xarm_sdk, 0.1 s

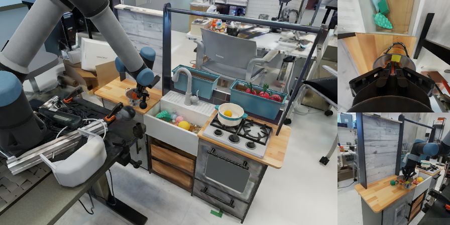R 602 -32 56, 3 30 -95, -100 -8 -5, 7. Camera -203 -747 758, 66 43 -62, 54 -84 0
arm.set_servo_cartesian([601.6, -32.0, 56.2, -176.8, 17.2, -84.2])
arm.set_gripper_position(74)

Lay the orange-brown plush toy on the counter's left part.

arm.set_servo_cartesian([600.3, -41.1, 92.2, -176.7, 17.2, -84.8])
arm.set_gripper_position(0)
